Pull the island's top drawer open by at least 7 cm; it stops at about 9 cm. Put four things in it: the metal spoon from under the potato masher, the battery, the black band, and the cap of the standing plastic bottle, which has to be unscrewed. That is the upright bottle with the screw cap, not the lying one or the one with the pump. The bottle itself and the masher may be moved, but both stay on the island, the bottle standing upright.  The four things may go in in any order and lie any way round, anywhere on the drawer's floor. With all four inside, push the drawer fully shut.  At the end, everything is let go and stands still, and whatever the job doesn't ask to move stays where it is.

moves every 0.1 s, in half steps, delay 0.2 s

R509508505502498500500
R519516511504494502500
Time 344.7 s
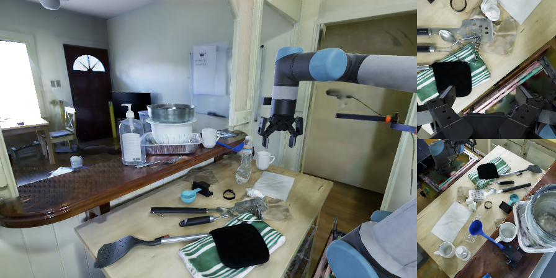C517 R561557409499600499599501515085

R543536524507488505500
R560550532511482507500
R587574546515476510494
R598584553519472512494
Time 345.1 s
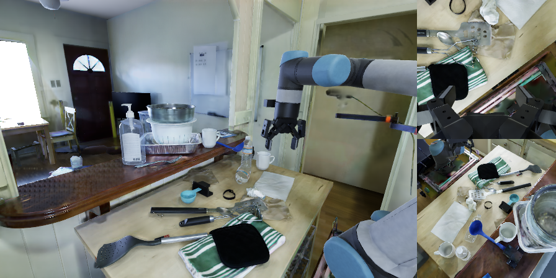C517 R566561412497600502598502520085

R609596559520470515492
R609596559520468515500
R610600555520470515494
R608600552521470513500
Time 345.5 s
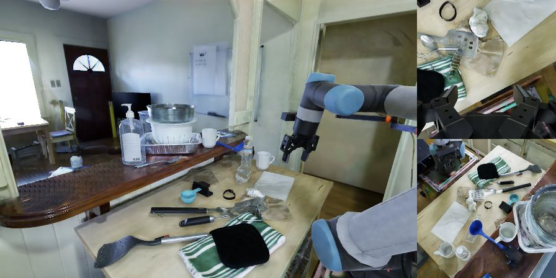C517 R584576422488598513592507537078

R605606546523472513494
R604610542523474513500
R600616535522476515494
R599618531522478515500
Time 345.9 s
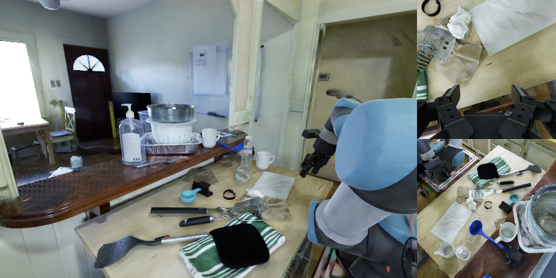C517 R603594432476594523583507555072

R596622524523478513494
R592626520523480513500
R583624515521482513495
R575618510519486512500
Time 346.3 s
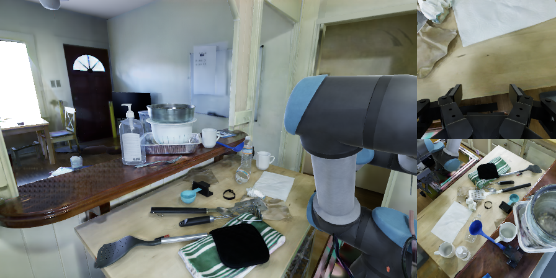C517 R622615438465588532574504567065

R560596506515488510500
R548580504513490510500
R528552502507494507500
R518536500505496505500
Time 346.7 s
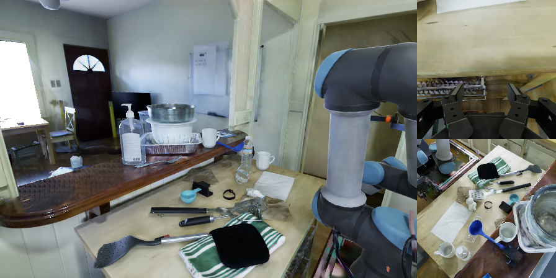C517 R636634440456581539567501574062

R506514499
R500508500
hold
hold
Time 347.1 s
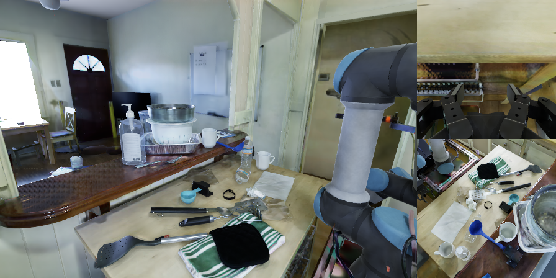C517 R639640441453579540565500576062

hold
hold
R491510505
R485522510498500500500
R471542522496500498500
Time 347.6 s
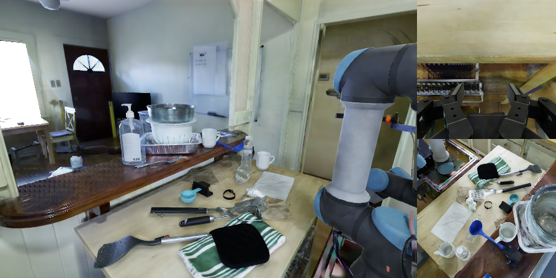C517 R639640441453579540565500576062

R460556529497500496500
R457560533
R460558529
R469550522499500504500
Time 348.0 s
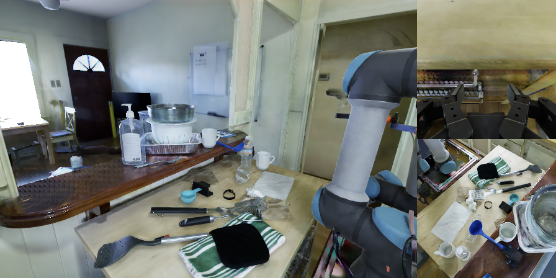C517 R634648445455580539565499576062

R474546517503500506500
R485536510503500506500
R487530508
R491522505
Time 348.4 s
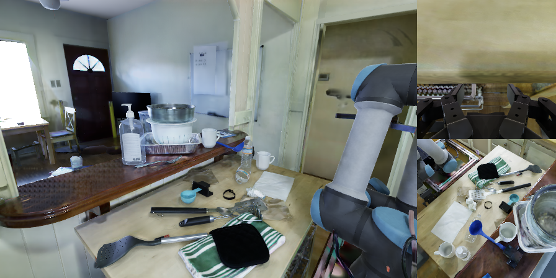C517 R629657449453579540565500576062

R493518505
R500510498498500498500
R507504495495500493500
R514502488489500489500
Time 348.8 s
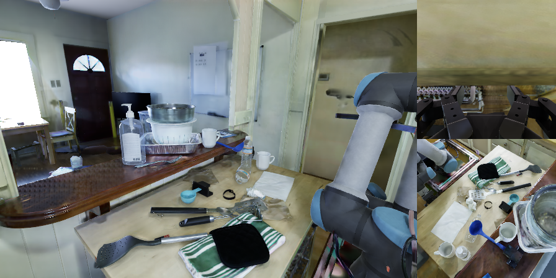C517 R628661450453579540565500576062

R518502484486500484500
R523504479482500480500
R525504477483500478500
R527504475481500477500
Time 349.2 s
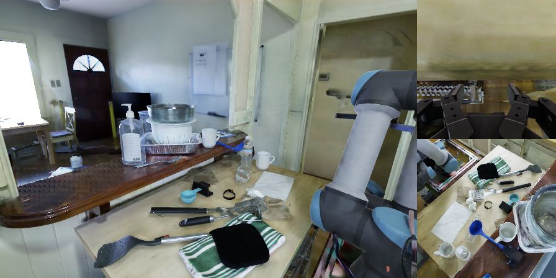C517 R630661448459584535565500576062

R529504476480500479500
R525504479484500482500
R520504482488500486500
R509502491495500491500
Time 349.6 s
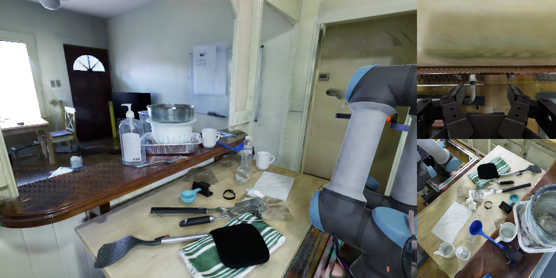C517 R635662444470592525565501576062

R504500497
hold
hold
hold
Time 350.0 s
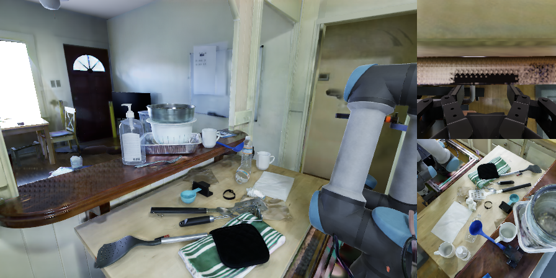C517 R637663443475594522565500576062

R502488496
R507478495
R511464493
R511458493
R514440498494500499500
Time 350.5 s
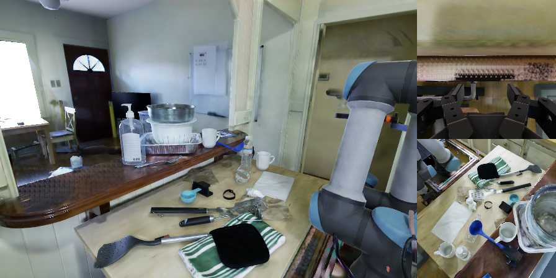C517 R637660442475594521565500576062

R516430502492498497500
R521416513489498494507
R522412517487498494507
R529424538482498498512
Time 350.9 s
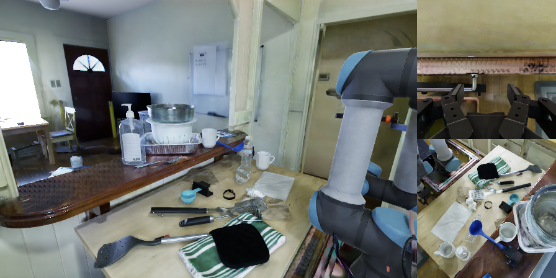C517 R640649442476595518565502576062

R533442555482496502506
R537470575481496504510
R538484584481496506506
R536496579483496506510
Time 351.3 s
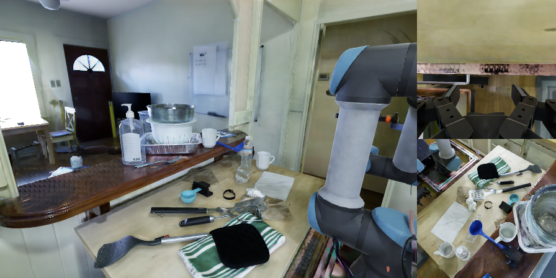C517 R645637449476597507563510577074

R531496571485496506505
R522500547490498503505
R514500532492498503500
R506502513
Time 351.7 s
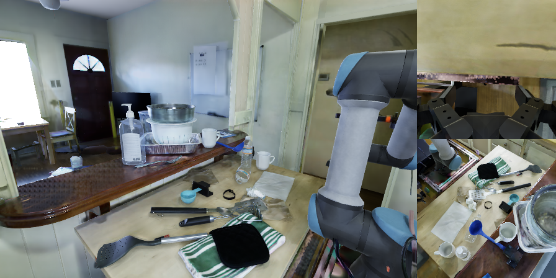C517 R651635463473596497561520577084

R501500506
hold
hold
hold
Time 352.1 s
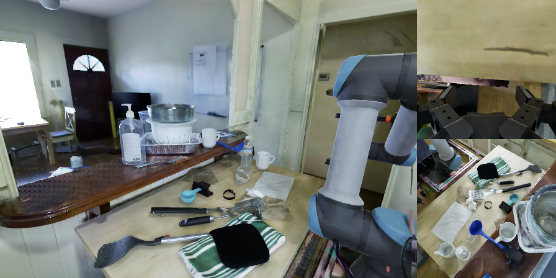C517 R652635466472596494560523577085

hold
R500512500
R500524500
R500540500
R498546498
R495538493
R491526489
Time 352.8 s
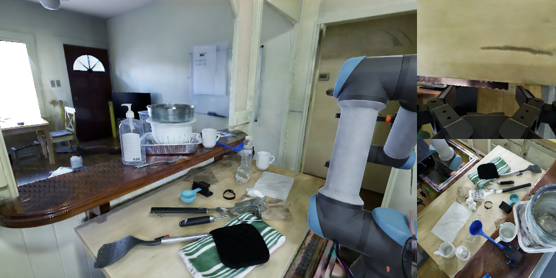C517 R652640466472596494560522577085

R490512487
R488506486
R498502486
R508500485
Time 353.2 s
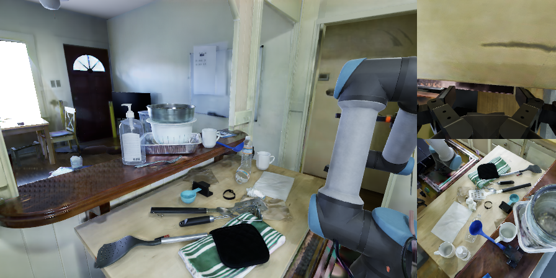C517 R651644464472596494560523577085

R517500480
R517500478
R519500478
R519500478
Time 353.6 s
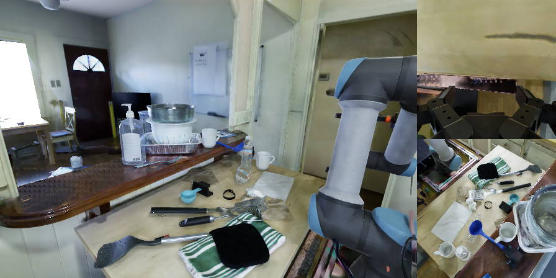C517 R653644462472596494560522577085

R519500476
R519500476
R517500480
R512500481
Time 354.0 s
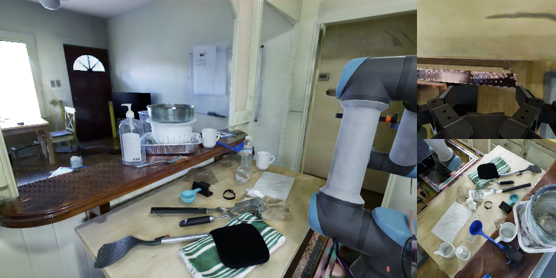C517 R656644459472596494560522577085

R510500485
R510500485
R506502489
R501500492
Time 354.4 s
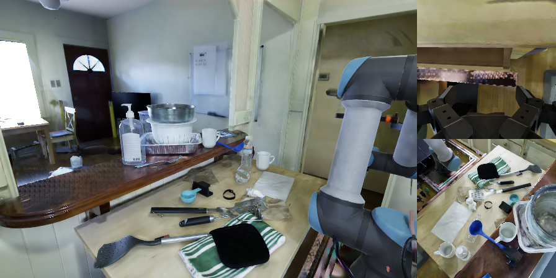C517 R659644457472596494560522577085

R499500494
R499500494
R499502494
R499502494
R499500494
R499500494
R502502500
R505502507
R496502512
R486500514
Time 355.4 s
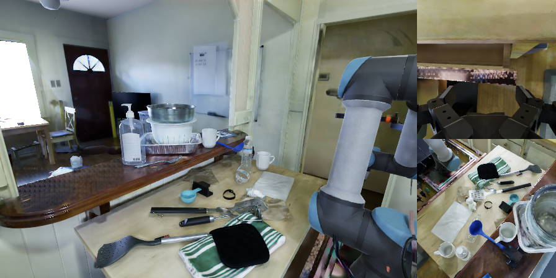C517 R660644456472596494560522577085

R481500510
R485500506
R488500498
R491500495
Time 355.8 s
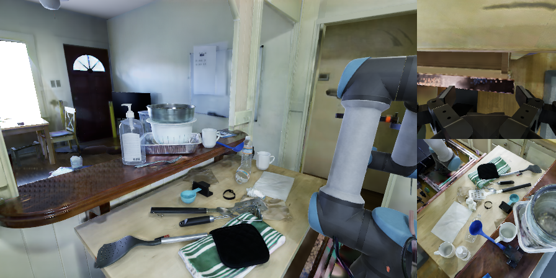C517 R658644458472596494560523577085

R497500492
R501500490
R506498487
R506498487
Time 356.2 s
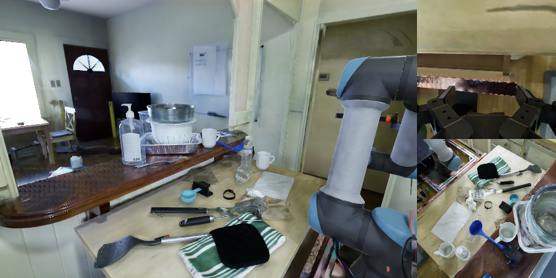C517 R657644458472596494560522577085

R506500485
R506500487
R504500488
R499500490
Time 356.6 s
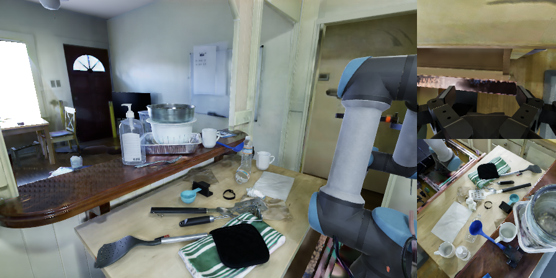C517 R659644457472596494560522577085

R499502492
R499502492
R497502494
R497502494
R497502494
R497502494
R502498500
R507492507
R501470508
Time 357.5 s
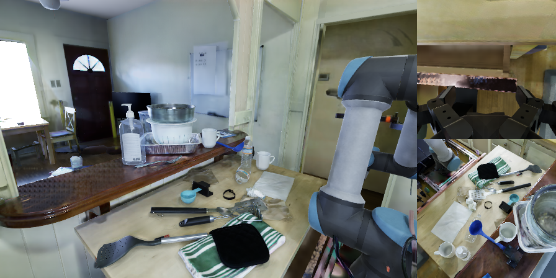C517 R659644457472596494560522577085

R491450505498502498500
R472432500501512492500
R458426499502520488500
R430410497505536480492
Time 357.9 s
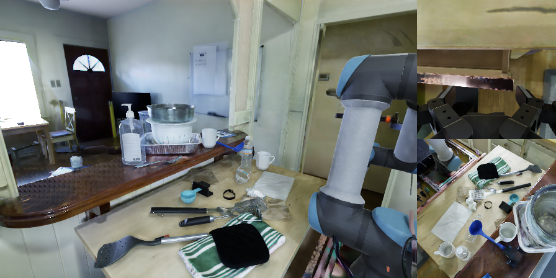C517 R659638458473596494561522576085

R412400497503546474492
R396392507504560472486
R394392521501564474493
R393402549501572480492
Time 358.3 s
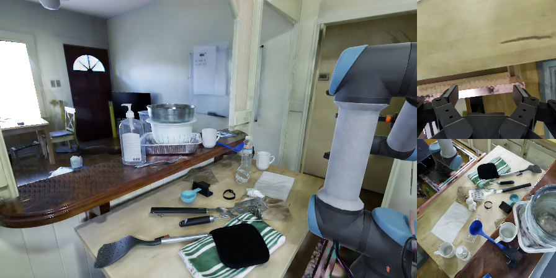C517 R646621458485599501580512559077

R396410569500576486500
R403424594499580494500
R407432607498580498500
R410440615496580501500
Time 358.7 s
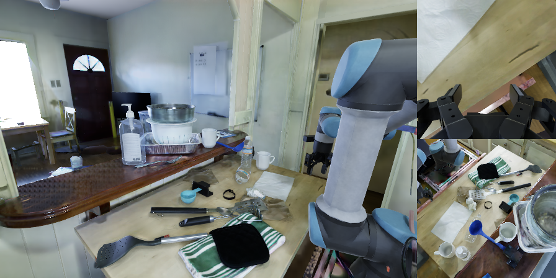C517 R627604467498600504598501518068

R411440613498580502500
R411440613498580502494
R409440613498580500494
R410442615496578501493
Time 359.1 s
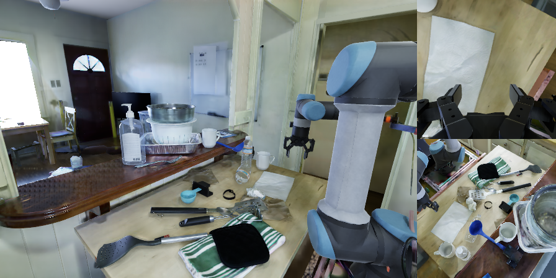C517 R610592487500600503594501467068

R410442615498578502500
R410442615498580502500
R408444615498580500500
R406456615498578500500
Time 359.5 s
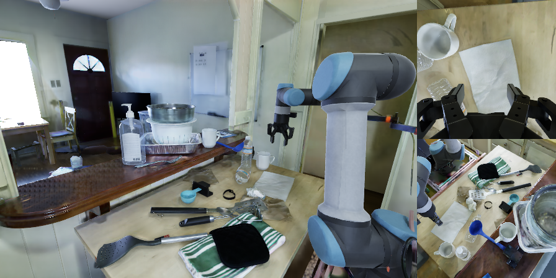C517 R594581509500600502567501425061

R404466617498576500500
R407482607498568502495
R414492600498560502495
R429504578500544500495
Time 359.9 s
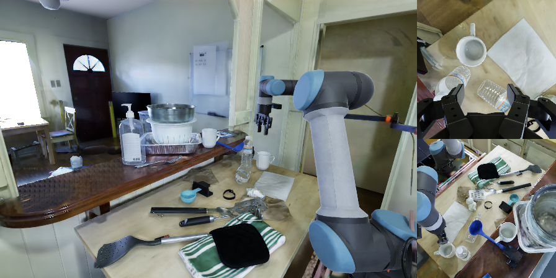C517 R576573530501600500523500403061

R441508565500536500500
R460508541500522500500
R474506529500516500500
R489506511500506500500
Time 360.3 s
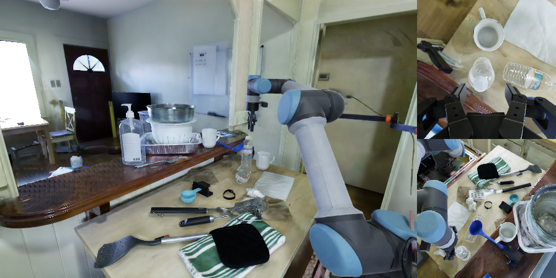C517 R564572544500600500495500400056

R495504505
hold
hold
hold
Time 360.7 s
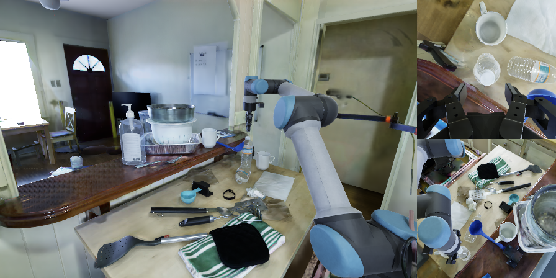C517 R562573546500600500490500400056

hold
R502514500
R502524498
R504542497500500500492
R505546495500500500492
R507542495500500500491
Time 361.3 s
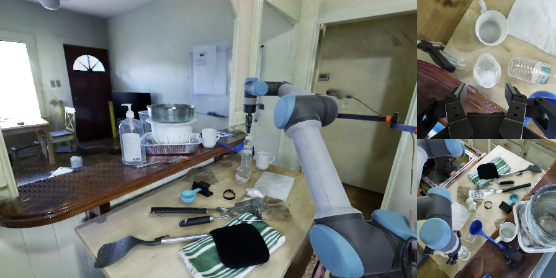C517 R562577546500600500490500400055

R504528497
R504510499
R504500499
R504494499502500500460
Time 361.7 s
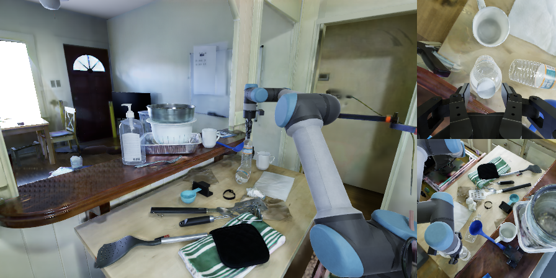C517 R562584545500600499490499400046

R502494498502500500460
R502494500500500500460
R502494500500500500470
R502496500500500500474
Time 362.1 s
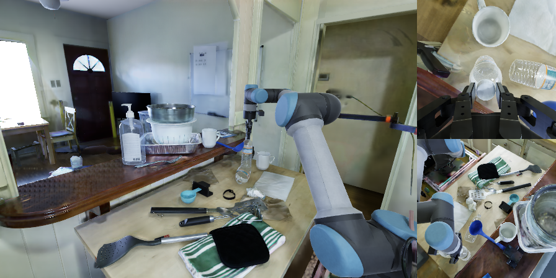C517 R562585545500600500490500400028

R500500500500500500474
R500498500500500500474
hold
hold
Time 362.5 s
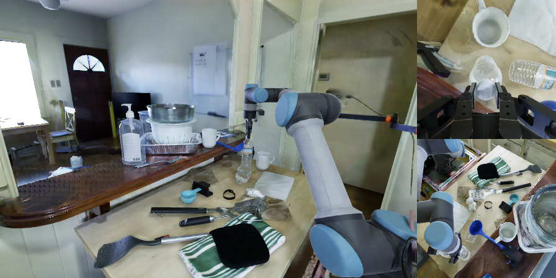C517 R562584545500600500490500400026

hold
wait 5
R500504500500492500490
R500508500500484500490
R500512500500472500490
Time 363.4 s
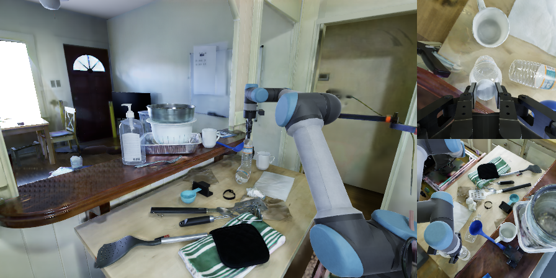C517 R562584545500600500491500400026

R500510500500468500490
R500508500500448500490
R500506498500432500490
R500506498500408500490
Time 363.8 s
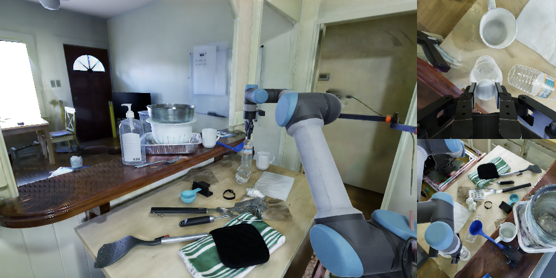C517 R562585545500600500509500400026

R500508498498398500490
R500508498498390500490
R500508498498392500490
R500508498500392500490
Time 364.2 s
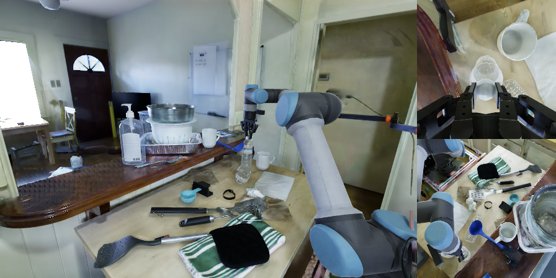C517 R562585545500600500561500421026

R502508498500392500490
R502508498498390500490
R500508498498390500490
R500508498498392500490
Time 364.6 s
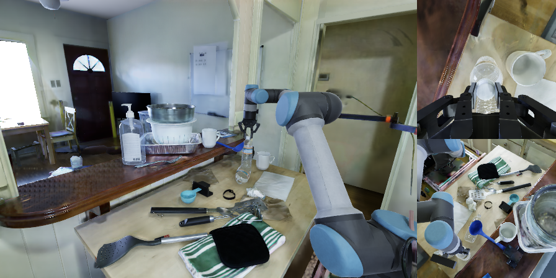C517 R563585545500600501598500479026

R500508498500392500490
R500508498498396500490
R500508498498400500490
R500508498498420500490
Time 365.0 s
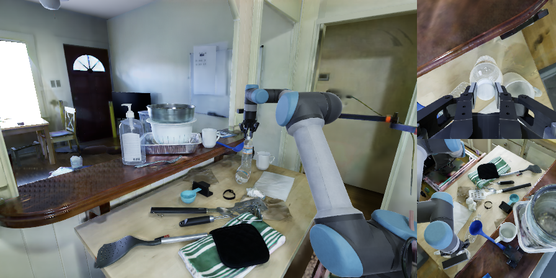C517 R563585545500600501592500538026

R500508498500436500490
R500502498500454500490
R500496498498460500490
R500482498498478500490
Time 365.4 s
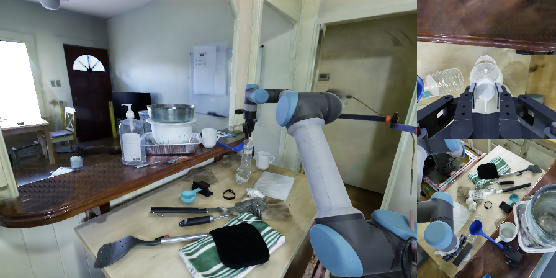C517 R563585545500600501559500581026

R500472500498488500490
R500470500
R500474500
R500488500
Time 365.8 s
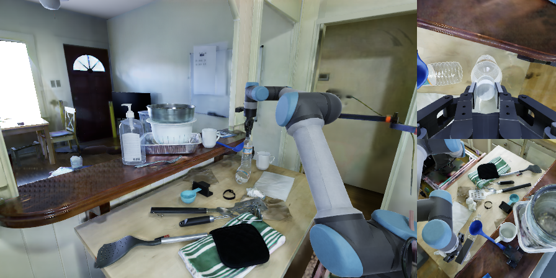C517 R563581545500600500543500590026

hold
hold
hold
hold
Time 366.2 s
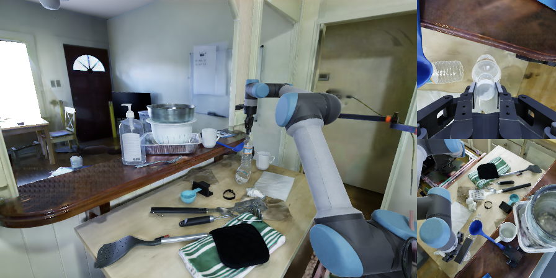C517 R563578545500600500543500590026

hold
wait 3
R507498489
R517498476
R541494445
